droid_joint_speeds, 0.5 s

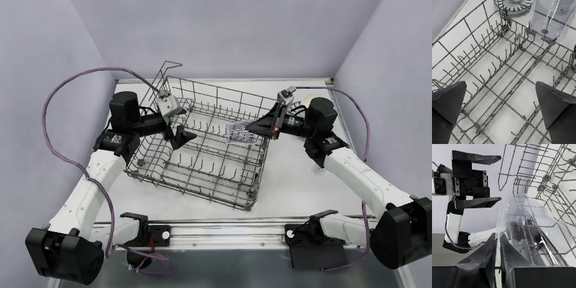R joints 17 69 47 15 -52 70, 269 -63 302, 35 93 -9, 19 -17 -97, 6. L joints -10 64 56 -16 52 26, 293 128 291, 42 -88 -24, -91 -40 -12, 87. Camera -111 43 856, 50 0 -87, -1 -100 0

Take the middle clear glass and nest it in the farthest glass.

[-0.43, -0.24, 0.44, -1.39, 0.57, -1.22, 1.00, -0.10, 1.19, 1.49, -1.27, -0.90, 1.17, 0.00]
